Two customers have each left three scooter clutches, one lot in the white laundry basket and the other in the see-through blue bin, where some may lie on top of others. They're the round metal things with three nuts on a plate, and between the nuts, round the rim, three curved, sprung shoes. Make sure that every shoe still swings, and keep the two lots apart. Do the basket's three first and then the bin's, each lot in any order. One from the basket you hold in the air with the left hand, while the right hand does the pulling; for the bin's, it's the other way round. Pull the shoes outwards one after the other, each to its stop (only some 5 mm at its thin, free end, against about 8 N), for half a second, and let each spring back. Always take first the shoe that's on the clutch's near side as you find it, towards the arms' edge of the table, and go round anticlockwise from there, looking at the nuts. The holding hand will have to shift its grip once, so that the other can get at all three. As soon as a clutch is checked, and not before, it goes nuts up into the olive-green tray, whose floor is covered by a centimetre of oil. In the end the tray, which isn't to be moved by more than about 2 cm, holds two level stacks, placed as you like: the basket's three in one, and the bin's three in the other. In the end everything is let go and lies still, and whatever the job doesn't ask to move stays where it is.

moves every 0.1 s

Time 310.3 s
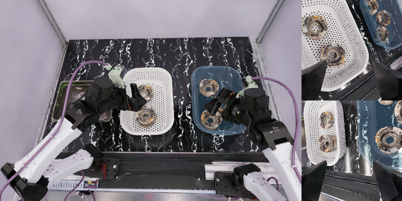C562 R554684346465561572584554495087 L477679355556550565582459460086

R499499501502497497500 L499504505497498505500
R497499501505493494500 L498508510494497510500
R494497503508489490500 L496516522491495515500
R491496505510486488500 L494516533492494517500
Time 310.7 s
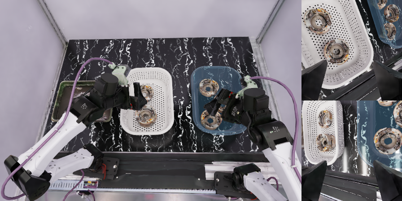C562 R553684346464561571586550500087 L477684358549561562587464466086

R490495506511486488500 L492512532495495515500
R489492509512487488460 L490512533496496514460
R489490511513487488460 L491508534498497513460
R487488513514487488466 L492510541498497514465
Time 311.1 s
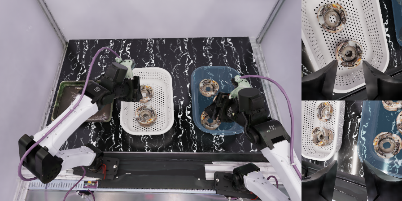C562 R550684346461561569590541515047 L475692368536574557593474475046

R490487512512490491493 L494507531499498511490
R489484513513490492500 L493509531498499512494
R488481514514490491500 L493508533498498512500
R484479515516488490500 L492511541497497514500
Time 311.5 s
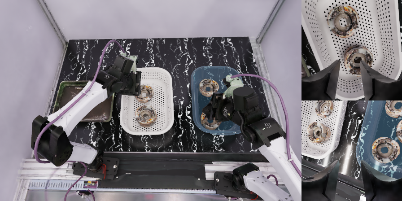C562 R547685347459561568591532526042 L474699377525581552596484479039

R487478514514490493500 L493509532498498512500
R487474516516490493500 L491511530498498513500
R486471517517489493500 L491510532497498514500
R483470517517488492500 L491511539497497515500
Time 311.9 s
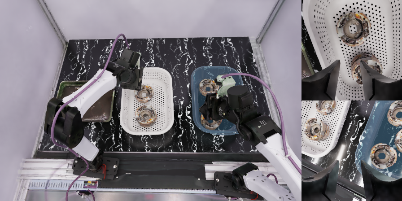C562 R543685349457560567590522537042 L474705387514587548598494483039

R486473515515490494500 L491509530497498512500
R485472515516489493500 L489509523495498514500
R484472515517488492500 L489503520495498515500
R482471515517488492500 L492501522496497515500
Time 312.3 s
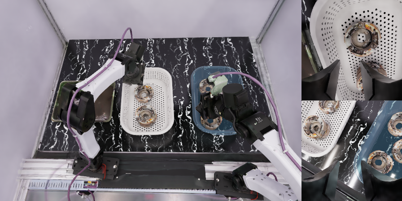C562 R540683350455559566587512548042 L473710395503590543599504486039

R481471516517487491500 L491502515496498513500
R483471516517488492500 L489500505496499510500
R484472516517488492500 L491495502498499507500
R487473514515490495500 L494492503500500505500
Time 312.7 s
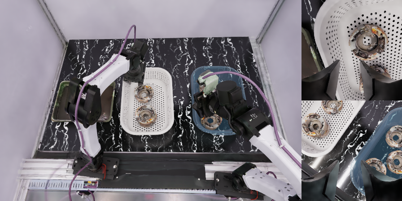C562 R536682352452559565581500559042 L472712397495592538599511487039

R487474513516490494500 L496493504501500504500
R486473512516488494500 L497494504501500504500
R484473512517486493500 L497495504501500503500
R487473511515489495500 L498495504
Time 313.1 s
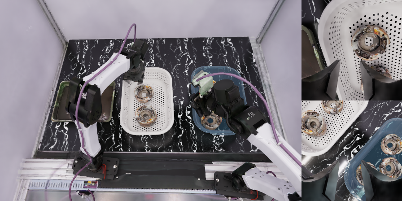C562 R534681354451558565575489566042 L471711397493592539598513488039

R487474510515489495500 L498497502
R487474509515488495500 L499498501
R488475509513490497500
R489476508511492499500
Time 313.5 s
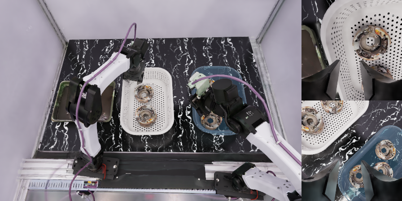C562 R533680355450558565568480570042 L471711397492592539598514488039

R489476507509495501500
R490476506508496503500
R490477506508496503500
R490478506507497503500
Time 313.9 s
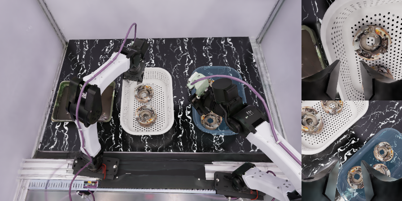C562 R533679355449557565566477571042 L471711397492592539598514487039

R491480505507497503500
R493486503504498503500
R497494501
hold
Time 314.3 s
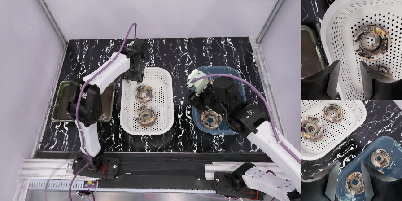C562 R531674356446552567565475572042 L471711397492592539598514487039

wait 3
L503513500
L504527500502500500500
L504541499
L501550496
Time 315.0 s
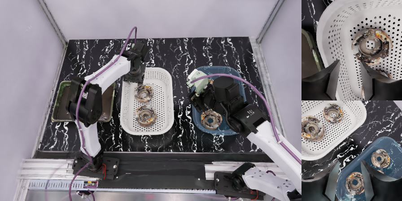C562 R530674356446552566565475572042 L471717398492591540598514487039

L502546497
L503536500
L503529500503499499500
L502525499
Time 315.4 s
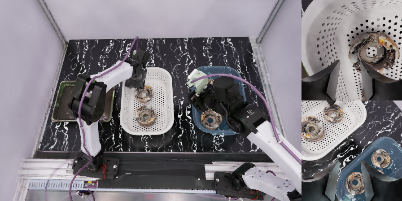C562 R530674356446552566565475572042 L471726398492591540598514487039

L501523497
L501521496
L500520495
L500519494
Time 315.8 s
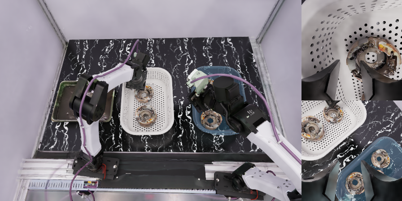C562 R530674356446552566565475572042 L472730399493591542598513487039

L499518493
L499518493
L498518492
L498516492
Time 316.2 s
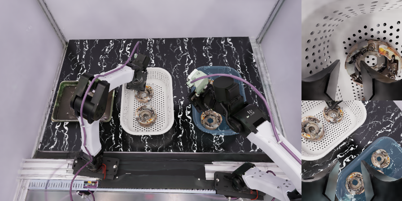C562 R530674356446552566565475572042 L472733399493590542598513487039

L498513491
L498511492
L498510491
L498510491
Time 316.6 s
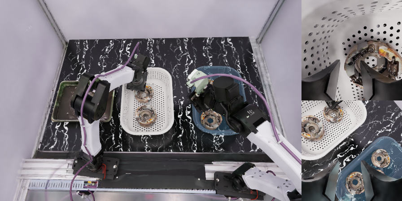C562 R530674356446552566565476572042 L472733399493590543598513487039

L497510491
L497508492
L499505496
L500502499
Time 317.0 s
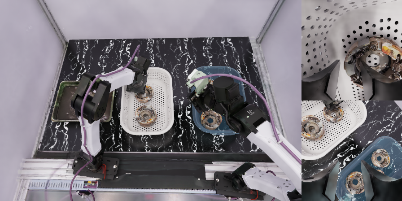C562 R531674356446552566565476572042 L471735397492591541598514487039

hold
hold
hold
hold
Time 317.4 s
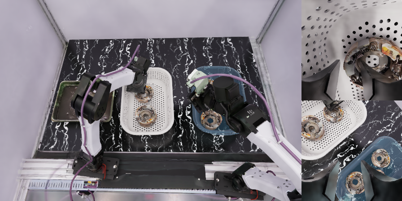C562 R531674356446552566565476572042 L471735397492591541598514488039

L500500499500500501461
L501500499500500501461
L501500500500500501476
L503499500500501500481
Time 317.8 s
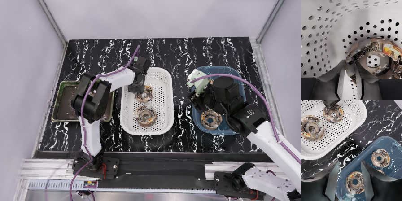C562 R531674356446552566565476572042 L471735397491590542598515489020

L506489506504500498481
L510479513507500496481
L512464515508500495490
L513450517510500494490
L513448517510500494490
L517437514509504494490
L520426512509508494490
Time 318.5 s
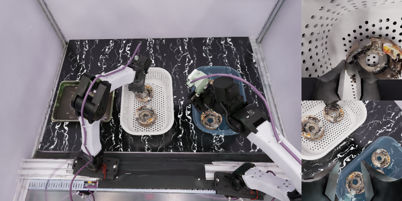C562 R530674356446552566565476572042 L472733397490591540598516488018

L520428513510507493490
L522420514511509492490
L519427515512508491490
L517432516512507491490
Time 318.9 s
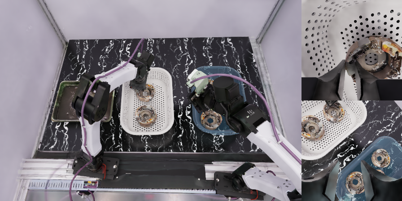C562 R530674356446552566565476572042 L474727396490592538597517483018

L516436517513506490490
L520427513511510490490
L521428514512510489490
L521430515513509488490
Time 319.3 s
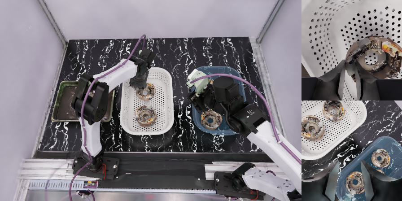C562 R530674356446552566565476572042 L475723396491592537596517479018

L524425512512511488490
L520430510511510489490
L524419508511514489490
L522427510512512489490
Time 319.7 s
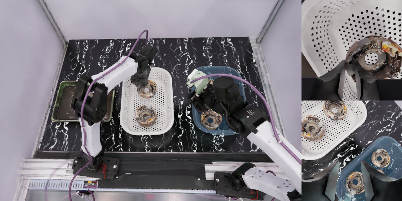C562 R530674356446552566565476572042 L478716396495593537595517473018

L518432508511510489490
L523429503510514489490
L528422498508518489490
L528424500509517489490
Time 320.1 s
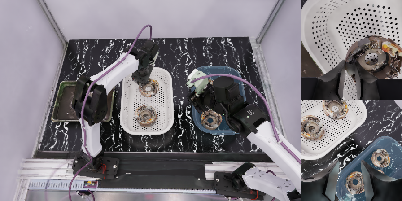C562 R530674356446552566565476572042 L481709394499593537592516463018

L529428500509516488490
L531444494506520489490
L535451488504525491490
L543456486503530491490
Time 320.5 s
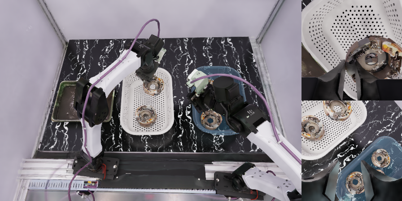C562 R530674356446552566565476572042 L487702392506593536585514449018

L550460485502532490490
L552465485501533489490
L550467485500533489490
R499501501 L545466485500533489490
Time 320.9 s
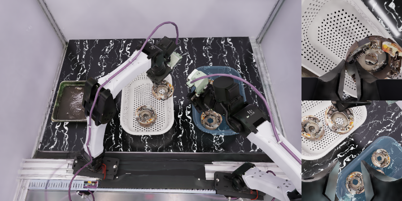C562 R530674356446552566565476572042 L500702386516595528568510427018

R497502501 L543464485500533489490
R487506504501500501500 L537463486500533489490
R478510507 L531463486499533489490
R465515510 L522465488499527489490
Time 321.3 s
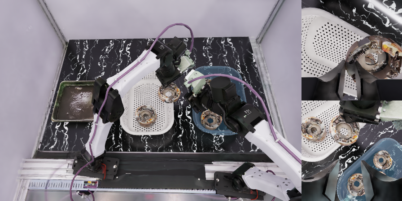C562 R527676356445552565564476573042 L508701384523596519546506412018

R462518513501501502500 L515466490499521489490
R469515513502502502500 L511466491500515489490
R475512512503503503500 L511465493501510489490
R479508511503503503500 L511464495502508488490
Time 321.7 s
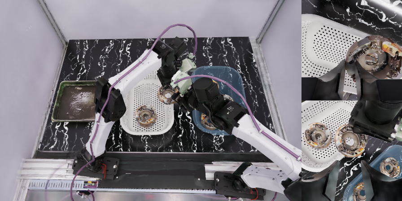C562 R517680359444552565564477573042 L509702382523596514537504407018

R480509509503502503500 L512464496502506488490
R482512508 L512465495502506488490
R485510507 L511467496501504488490
R488508505 L509473496501503490490
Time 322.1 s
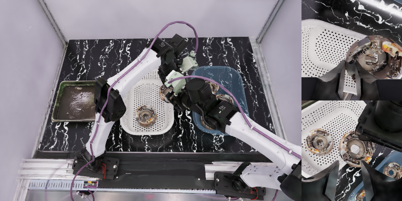C562 R513682361444551565565478573042 L511698382529595513533503406018

R489508504 L505479496501502493490
R490508503 L502483497501501495490
R489508504 L499486498502500496490
R489507504501501502500 L499487500502499497490
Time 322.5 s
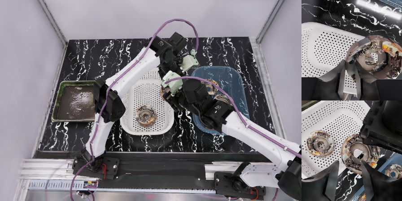C562 R510683362444551565565478573042 L511694381533594512532501405018

R491506503 L500491501502499498490
R494503502 L501498501
R495503501 L501504502
R496503501 L501506502
